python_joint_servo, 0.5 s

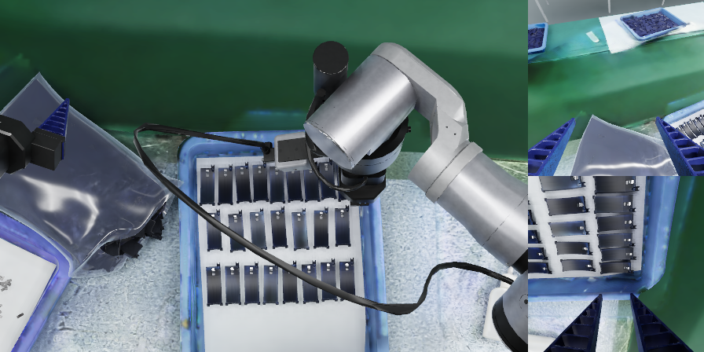R joints -64 -21 52 -65 -51 88 -135, 422 -88 75, 0 0 -100, 100 7 0, 38. L joints -4 28 24 -126 48 73 102, 445 309 265, 80 -24 -55, -28 -96 1, 103. Camera 134 24 1156, 25 1 -97, 5 -100 0
right.servo_j([-1.117, -0.371, 0.904, -1.136, -0.891, 1.544, -2.348])
right.gripper.move(0.038)
left.servo_j([-0.070, 0.494, 0.412, -2.204, 0.838, 1.279, 1.781])
left.gripper.move(0.103)

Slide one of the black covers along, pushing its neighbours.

right.servo_j([-1.099, -0.286, 0.937, -0.920, -0.857, 1.396, -2.430])
right.gripper.move(0.037)
